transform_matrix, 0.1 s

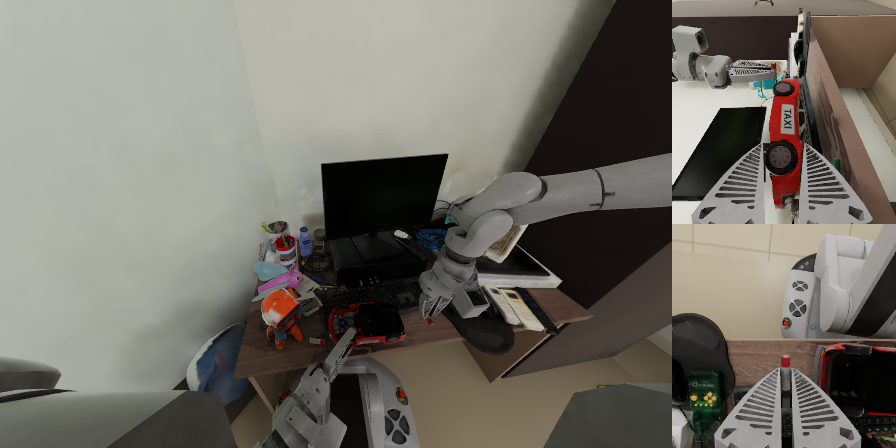R 201 -243 122, 5 0 -100, -13 99 0, 12. L 151 -13 80, 79 -61 1, 1 -1 -100, 52. Base. Camera -117 25 645, 84 0 -55, -1 -100 -1
right matrix: -0.989 -0.135 0.053 0.201 -0.135 0.991 0.005 -0.243 -0.054 -0.003 -0.999 0.122; gripper: 0.012
left matrix: -0.614 0.010 0.789 0.151 -0.789 -0.008 -0.614 -0.013 0.000 -1.000 0.013 0.080; gripper: 0.052
base: 0.000 0.000 0.000

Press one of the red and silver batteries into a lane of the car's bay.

right matrix: -0.990 -0.133 0.047 0.198 -0.133 0.991 0.007 -0.243 -0.048 0.000 -0.999 0.120; gripper: 0.000
left matrix: -0.616 -0.003 0.788 0.141 -0.788 -0.006 -0.616 -0.013 0.007 -1.000 0.001 0.074; gripper: 0.012
